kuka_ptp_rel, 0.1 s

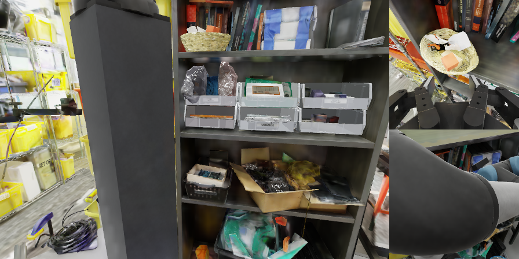R joints -216 -99 131 -108 -46 -101, 441 58 184, 27 66 -70, 87 -47 -11, 54. Camera -192 -392 -101, 69 67 -28, 70 -71 0

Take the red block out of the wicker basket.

PTP_REL {A1 1.39, A2 2.54, A3 -1.00, A4 0.24, A5 0.57, A6 -4.42}
GRIP(54.0)
